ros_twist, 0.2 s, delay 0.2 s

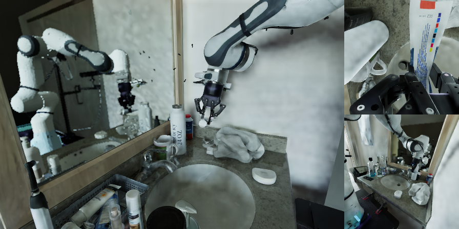R 552 -207 193, 17 15 -97, -98 -11 -18, 29. Camera 288 454 414, 54 -80 -26, -84 -55 -4

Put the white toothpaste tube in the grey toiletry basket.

twist: {linear: {x: 0.133, y: 0.397, z: -0.018}, angular: {x: 0.00, y: 0.16, z: -0.04}}
gripper: {position: 0.000}
